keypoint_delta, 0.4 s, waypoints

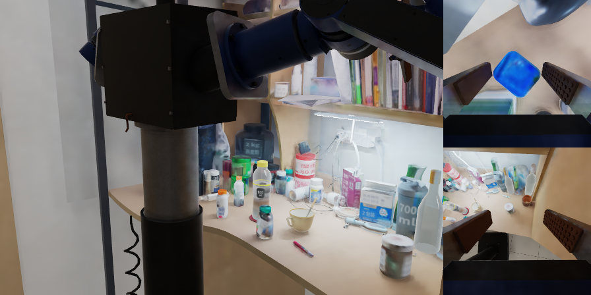R 432 43 815, 37 84 40, 66 6 -74, 75. L -187 529 1826, -9 90 43, 100 7 7, 74. Base. Camera 616, 0 22 98, 100 0 0

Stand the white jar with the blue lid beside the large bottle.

R500500500 L499504502482500498520502501 B500500500
